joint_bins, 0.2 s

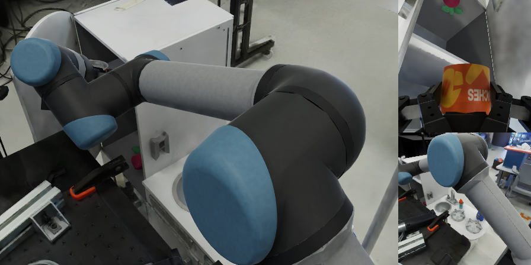R joints -170 -37 60 -147 -125 -140, 886 144 325, 55 -49 -67, 66 75 0, 60. Camera 118 403 914, 58 -41 -70, -58 -81 0

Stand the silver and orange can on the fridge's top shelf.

127 133 122 128 127 128 60
